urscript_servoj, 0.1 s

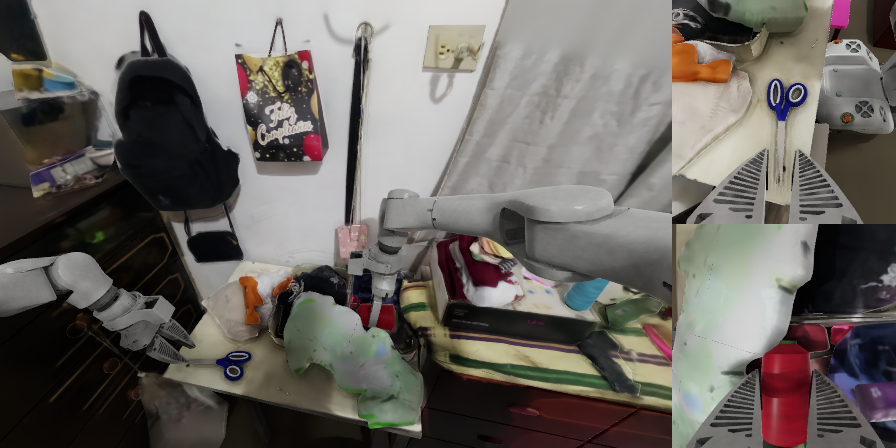R joints 25 -16 -104 -57 30 -45 57, 546 -80 84, -9 10 -99, 98 -17 -11, 66. L joints -2 72 85 -60 -18 -24 -61, 436 427 69, 3 -38 -92, -100 -1 -3, 33. Base. Camera 55 27 766, 81 0 -59, 0 -100 0
servoj([0.4419, -0.2785, -1.8138, -0.9974, 0.5273, -0.7900, 0.9976]) # right
rq_move(114) # right
servoj([-0.0273, 1.2560, 1.4770, -1.0541, -0.3208, -0.4102, -1.0609]) # left
rq_move(184) # left
set_base([0.000, 0.000, 0.0000])

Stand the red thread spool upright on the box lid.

servoj([0.4544, -0.2887, -1.8130, -1.0202, 0.5307, -0.8029, 0.9996]) # right
rq_move(130) # right
rq_move(182) # left
set_base([0.000, 0.000, 0.0002])
